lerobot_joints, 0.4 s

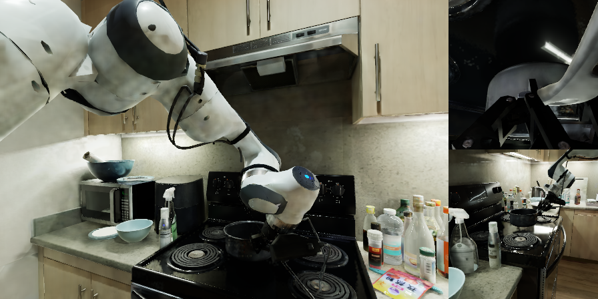R joints 1 42 -21 -99 81 134 -114, 719 -135 97, 51 41 -76, -63 78 0, 36. Camera 18 -295 425, 92 38 0, 38 -92 -2
{"j1.pos": 0.5, "j2.pos": 41.5, "j3.pos": -21.2, "j4.pos": -99.0, "j5.pos": 81.2, "j6.pos": 134.4, "j7.pos": -114.1, "grip.pos": 41}

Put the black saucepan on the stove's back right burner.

{"j1.pos": 1.1, "j2.pos": 39.3, "j3.pos": -21.4, "j4.pos": -100.2, "j5.pos": 80.0, "j6.pos": 133.8, "j7.pos": -113.6, "grip.pos": 0}
